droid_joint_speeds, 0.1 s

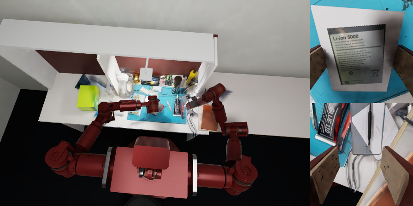R joints 152 -74 -118 -88 46 127 12, 425 -255 160, 13 6 -99, 43 -90 0, 40. L joints 19 105 5 -61 -67 77 -53, 429 11 48, 12 -6 -99, -45 -89 0, 65. Camera 35 -10 1263, 33 2 -94, 9 -100 1

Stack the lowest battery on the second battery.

[0.00, 0.00, 0.00, 0.00, 0.00, 0.00, 0.00, 0.46, -0.04, 0.29, 0.00, 0.72, -0.44, 0.10, 0.48, 0.28]
